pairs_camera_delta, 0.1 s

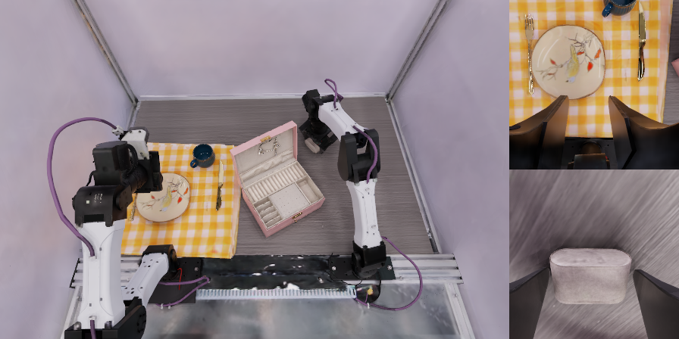R 244 -107 1123, 31 28 91, 61 67 -42, 86. L -281 18 758, 1 -30 95, 100 -1 -1, 40. Camera 947, -1 -50 -87

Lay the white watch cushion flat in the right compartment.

R: position x=+1 y=+1 z=+3 rotation rx=-0.3 ry=+0.3 rz=+0.0 grip=+1 | L: position x=+0 y=+0 z=+0 grip=+1
